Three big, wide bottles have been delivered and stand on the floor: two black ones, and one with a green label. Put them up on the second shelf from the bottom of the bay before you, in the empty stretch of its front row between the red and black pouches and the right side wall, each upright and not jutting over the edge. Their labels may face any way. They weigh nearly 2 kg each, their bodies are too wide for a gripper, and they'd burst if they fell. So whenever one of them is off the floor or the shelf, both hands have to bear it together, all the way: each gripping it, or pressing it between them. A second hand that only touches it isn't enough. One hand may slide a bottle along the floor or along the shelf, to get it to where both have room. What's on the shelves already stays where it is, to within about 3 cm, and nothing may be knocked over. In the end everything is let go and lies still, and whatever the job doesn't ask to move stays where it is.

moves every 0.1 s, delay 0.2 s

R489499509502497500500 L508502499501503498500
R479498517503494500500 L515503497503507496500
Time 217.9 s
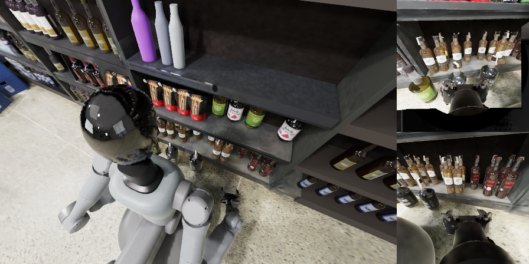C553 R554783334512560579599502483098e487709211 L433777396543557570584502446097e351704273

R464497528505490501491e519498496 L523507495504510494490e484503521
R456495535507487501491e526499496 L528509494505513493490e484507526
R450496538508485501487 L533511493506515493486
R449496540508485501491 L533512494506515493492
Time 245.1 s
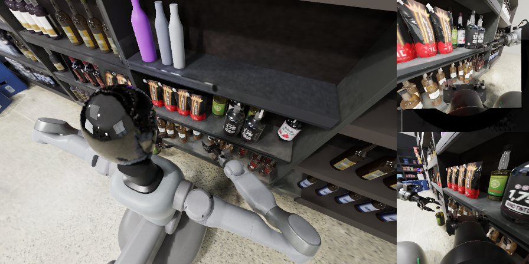C553 R506709390452530583587499550058e581654252 L450730398586541530534497406078e319641354

R467534507499495500500 L441542511499497506506
R467534507499495500500 L441542510499498505500
R468534508499495500500 L441542510498498506505
R468534508499494500500e499507556 L441543511498498506500
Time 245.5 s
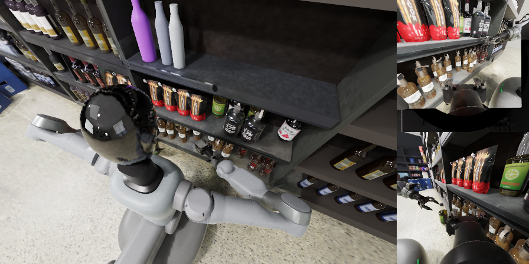C553 R494722393448530580584500555058e584656271 L428746401582548531537497407083e320636354

R468533508500495500500e495507558 L442541511498498505505
R467535507499495499500 L440542510499497506500
R466536505499494499500 L441543512499497506505
R468534508500495500500 L443544511498498506500
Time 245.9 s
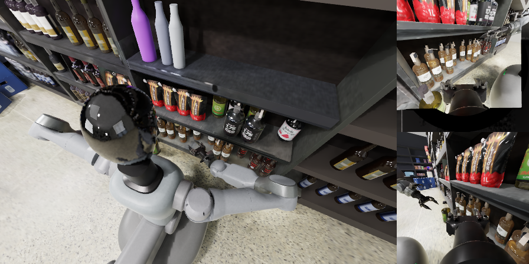C553 R482734397443530576580500560058e583660291 L406763404578554532540497408088e320639356

R470536509500496500500e481513554 L447547515498498507500
R471537509500496500500e477511556 L450550518498497507500
R472542506499496499500 L460554522498497507500
R475545506 L465557524498497508500
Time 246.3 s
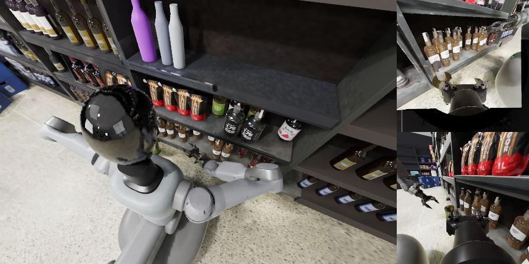C553 R470747400439530573577500564058e578668309 L385781408572561532543497410092e321648360

R478544507500498500500e472523538 L475559528498497508500
R480542508e470520538 L480561530498497508500
R484542506 L487557531498497508500
R485541504 L490552533499497508500e516550503
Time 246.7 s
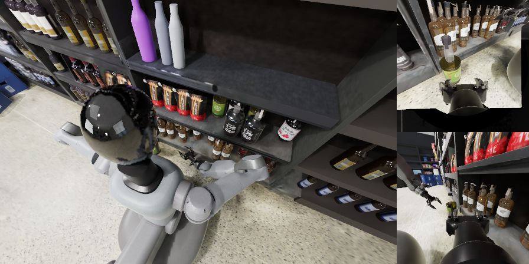C553 R461764403437530571575501566058e568676324 L373804417564570532547498412092e324665365

R490531505 L492540528500498506500e514541499
R492522505e480510518 L493531521500498504500
R495510504e487501515 L492516512
R497505500 L497504507
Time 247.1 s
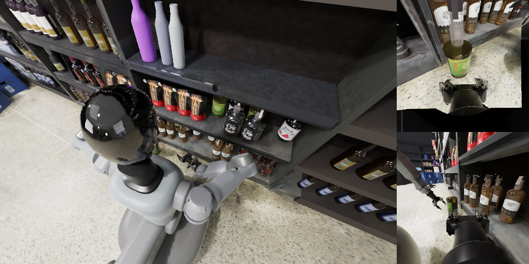C553 R457778405436531571574501567058e560684331 L371824426557576532550499413092e330682367

L498498504
L500498503
L500498503
L501498503
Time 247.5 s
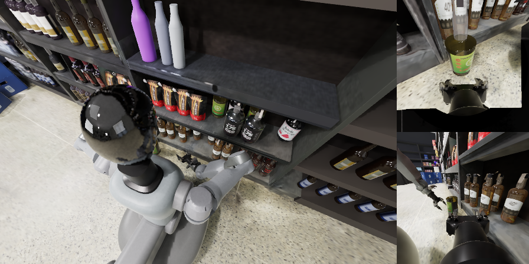C553 R456780405436531570574500567058e557685334 L370827428555577532550500414092e332686367

L500499502
hold
hold
hold
hold
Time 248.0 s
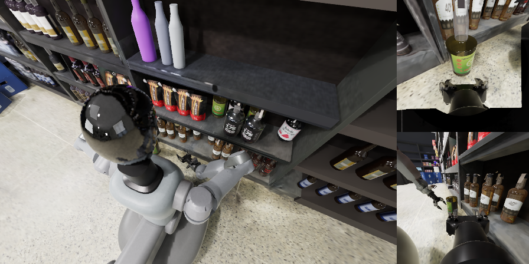C553 R456780405436531570574500567058e557685334 L370827429555577532550500414092e333686368

L508508506
L516516512
L524515516
L522511517
L522504516
L525500513
